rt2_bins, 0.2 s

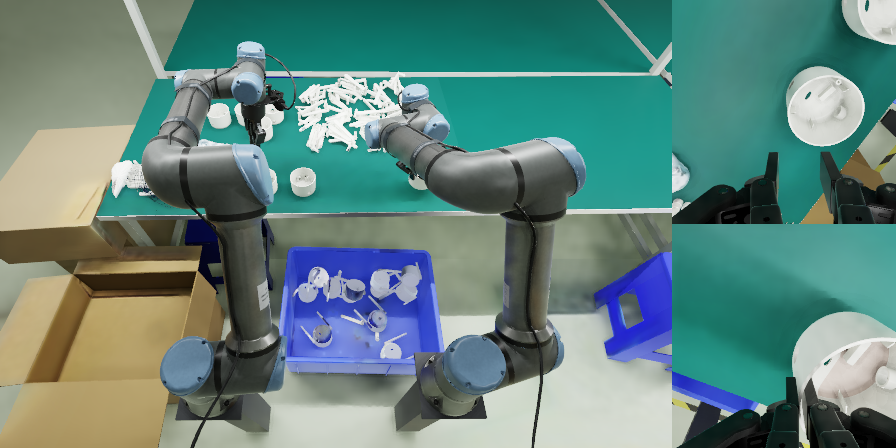R 659 -282 782, -12 -14 -98, 50 -86 6, 5. L 719 257 868, -14 12 -98, -86 -50 7, 30. Camera -199 -3 1726, 57 -1 -82, -1 -100 1

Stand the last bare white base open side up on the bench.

0 128 128 128 128 128 128 254 128 128 128 128 128 128 166
